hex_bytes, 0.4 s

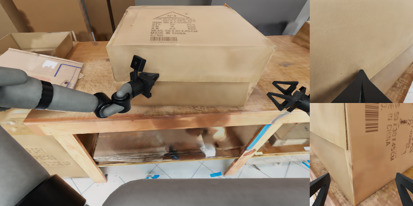R 476 407 476, -77 -9 64, 64 0 77, 89. L 4 352 493, 71 6 70, 70 0 -71, 0. Base. Camera 537, -1 71 70, 100 1 0

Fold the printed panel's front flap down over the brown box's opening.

7CE7E081B8137F88190007EA8135FB7DB7F9811D878008007FC
